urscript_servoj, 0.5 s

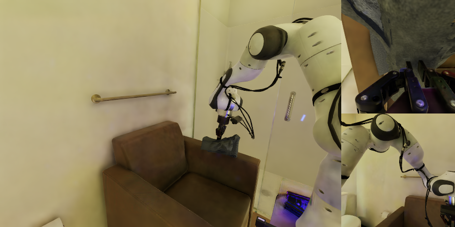R joints -28 31 -12 -113 22 144 -57, 492 -396 70, 10 2 -99, -5 100 2, 17. Camera 125 533 440, 64 -74 -21, -75 -66 3
servoj([-0.4830, 0.5426, -0.2148, -1.9646, 0.3776, 2.5117, -0.9990])
rq_move(206)

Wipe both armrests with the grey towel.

servoj([-0.4582, 0.7608, -0.1600, -1.7698, 0.4011, 2.5711, -0.9261])
rq_move(255)
